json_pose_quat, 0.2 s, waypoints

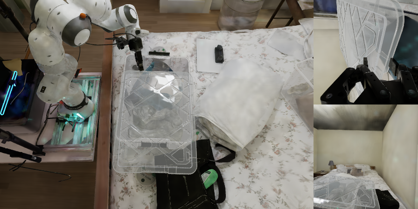R 377 125 288, 19 -86 -48, -12 47 -88, 47. Camera 442 -548 1196, 1 45 -89, 100 -4 0
{"arm": {"position": [0.377, 0.125, 0.288], "rotation": [0.049, -0.100, 0.855, -0.507], "gripper": 0.047}}

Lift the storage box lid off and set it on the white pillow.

{"arm": {"position": [0.382, 0.121, 0.281], "rotation": [0.059, -0.100, 0.857, -0.503], "gripper": 0.046}}
